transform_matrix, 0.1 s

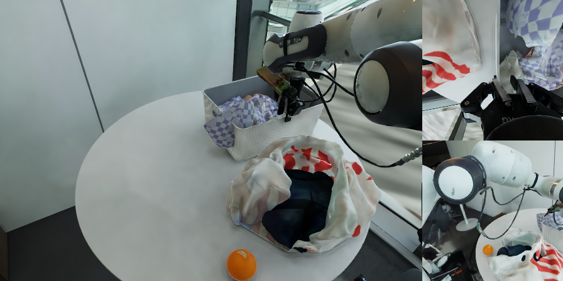R 739 -175 150, 4 0 -100, 100 6 4, 40. Camera 77 340 706, 72 -27 -64, -35 -94 0
matrix: -0.058 0.998 0.039 0.739 0.998 0.058 0.004 -0.175 0.002 0.039 -0.999 0.150; gripper: 0.040

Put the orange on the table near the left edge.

matrix: -0.057 0.998 0.039 0.736 0.998 0.056 0.003 -0.173 0.001 0.039 -0.999 0.200; gripper: 0.080
